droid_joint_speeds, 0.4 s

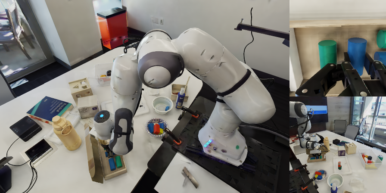R joints 34 54 1 -118 -3 175 -20, 434 322 25, 2 4 -100, -83 55 1, 29. Camera 34 516 904, 42 -55 -72, -80 -61 0

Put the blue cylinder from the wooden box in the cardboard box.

[0.00, -0.01, 0.00, 0.00, 0.00, -0.02, 0.00, 1.00]
